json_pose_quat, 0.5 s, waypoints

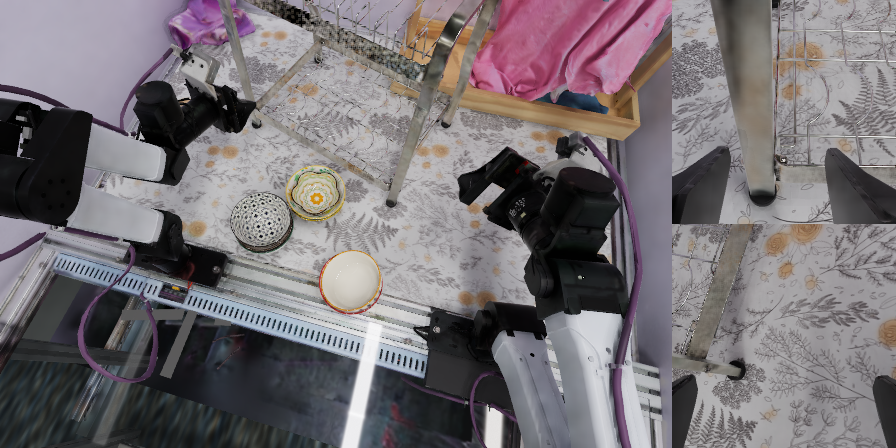R 226 -233 172, 86 25 -45, 3 -90 -43, 92. L 341 273 126, 94 -32 -12, -32 -95 1, 49. Camera -135 -64 705, 39 11 -91, 26 -96 0
{"right": {"position": [0.226, -0.233, 0.172], "rotation": [0.199, -0.847, 0.093, -0.484], "gripper": 0.092}, "left": {"position": [0.341, 0.273, 0.126], "rotation": [0.111, 0.738, -0.117, 0.655], "gripper": 0.049}}

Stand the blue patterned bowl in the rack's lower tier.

{"left": {"position": [0.341, 0.276, 0.120], "rotation": [0.103, 0.746, -0.118, 0.647], "gripper": 0.050}}
